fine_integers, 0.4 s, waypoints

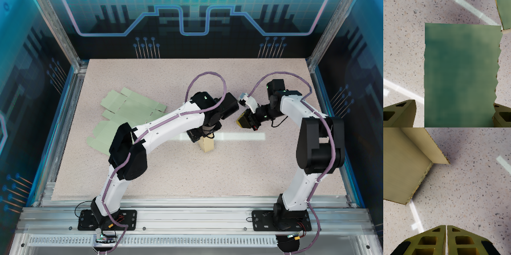R 356 -175 90, 11 70 -70, 84 -44 -31, 0. L 291 -26 135, 31 8 -95, 51 -86 9, 56. Camera -167 7 946, 50 0 -86, 0 -100 0
35598,-17530,9033,-21575,-11289,-6024,0,29100,-2610,13455,29760,8423,5023,5624

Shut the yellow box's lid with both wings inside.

35634,-17528,9067,-21584,-11305,-6038,0,28986,-2684,14221,29484,8140,5102,4760
